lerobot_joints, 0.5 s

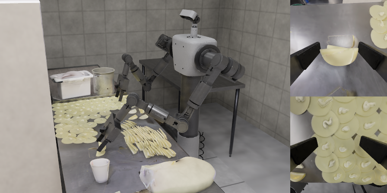R joints 121 -71 -81 -115 22 130 2, 406 -425 62, 29 1 -96, -1 -100 -1, 94. L joints -117 -98 116 -90 2 82 -19, 697 249 55, 57 -15 -81, -16 -98 7, 84. Camera 942 1679 862, -32 -88 -34, -94 34 0
{"right_j1.pos": 120.9, "right_j2.pos": -71.0, "right_j3.pos": -81.5, "right_j4.pos": -114.7, "right_j5.pos": 22.0, "right_j6.pos": 130.3, "right_j7.pos": 2.1, "right_grip.pos": 100, "left_j1.pos": -117.2, "left_j2.pos": -97.8, "left_j3.pos": 115.8, "left_j4.pos": -89.8, "left_j5.pos": 2.1, "left_j6.pos": 82.2, "left_j7.pos": -19.3, "left_grip.pos": 90}

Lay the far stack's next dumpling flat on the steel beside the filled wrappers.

{"right_j1.pos": 120.9, "right_j2.pos": -71.0, "right_j3.pos": -81.5, "right_j4.pos": -114.7, "right_j5.pos": 22.0, "right_j6.pos": 130.3, "right_j7.pos": 2.1, "right_grip.pos": 100, "left_j1.pos": -118.3, "left_j2.pos": -98.0, "left_j3.pos": 116.9, "left_j4.pos": -90.9, "left_j5.pos": 1.6, "left_j6.pos": 84.1, "left_j7.pos": -19.6, "left_grip.pos": 88}
